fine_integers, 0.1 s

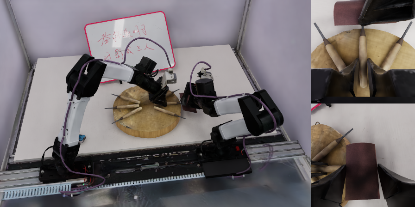R 269 -225 72, 89 12 -45, -5 -94 -34, 66. L 277 -117 64, -6 -77 -64, -100 6 1, 15. Camera -739 62 1041, 72 -10 -69, -13 -99 0
26910,-22489,7155,-24474,3150,-14717,6613,27663,-11710,6427,16419,-17327,7558,1516

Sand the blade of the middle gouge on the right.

22869,-22547,6704,-25675,3269,-13243,4638,26435,-10352,4021,17016,-17423,6483,0
